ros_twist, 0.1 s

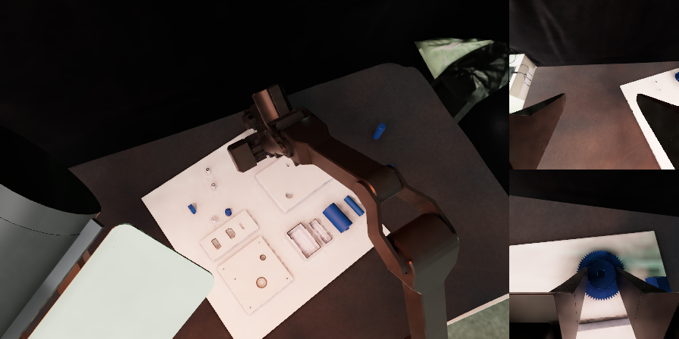R 531 -166 31, 52 9 -85, 16 -99 0, 30. L 354 242 279, 74 -2 -67, -4 -100 -1, 86. Camera 151 -6 778, 39 -14 -91, -36 -93 -1

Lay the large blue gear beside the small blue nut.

right_twist: {linear: {x: -0.005, y: 0.002, z: 0.042}, angular: {x: 0.00, y: 0.00, z: 0.00}}
right_gripper: {position: 0.020}
left_twist: {linear: {x: 0.000, y: 0.000, z: 0.000}, angular: {x: 0.00, y: 0.00, z: 0.00}}
left_gripper: {position: 0.086}
